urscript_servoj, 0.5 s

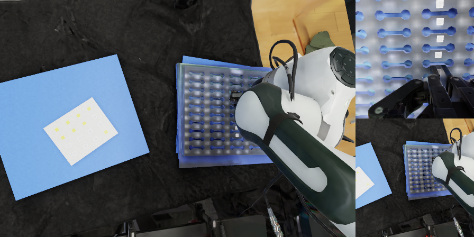R joints -14 27 3 -119 -3 145 -11, 571 -110 59, 0 0 -100, -5 100 0, 6. Camera 448 238 720, 10 -25 -96, 5 -96 26
servoj([-0.2511, 0.4695, 0.0588, -2.0726, -0.0441, 2.5354, -0.1879])
rq_move(237)

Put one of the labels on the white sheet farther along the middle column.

servoj([-0.2509, 0.4628, 0.0591, -2.0763, -0.0437, 2.5297, -0.1874])
rq_move(254)
